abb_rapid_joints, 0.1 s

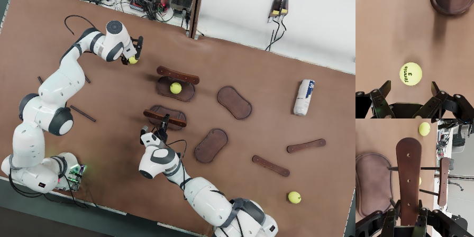R joints 55 21 9 -115 -78 129 31, 421 4 190, 78 -3 -62, 62 4 78, 37. L joints -12 49 -7 -70 6 119 66, 722 325 101, -2 0 -100, -100 -8 2, 85. Camera 367 -64 1436, 6 1 -100, 28 -96 1
T_ROB_R: MoveAbsJ [54.6,21.3,8.8,-114.6,-78.5,129.2,30.7], vmax, fine, tool0;
T_ROB_R: g_MoveTo 37.0;
T_ROB_L: MoveAbsJ [-12.0,49.3,-6.8,-69.8,6.1,119.0,66.3], vmax, fine, tool0;
T_ROB_L: g_MoveTo 85.2;

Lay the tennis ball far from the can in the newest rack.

T_ROB_R: MoveAbsJ [54.6,21.2,8.6,-115.2,-79.9,129.9,32.1], vmax, fine, tool0;
T_ROB_R: g_MoveTo 0.2;
T_ROB_L: MoveAbsJ [-12.0,52.6,-6.7,-69.4,6.3,122.4,66.2], vmax, fine, tool0;
T_ROB_L: g_MoveTo 85.1;
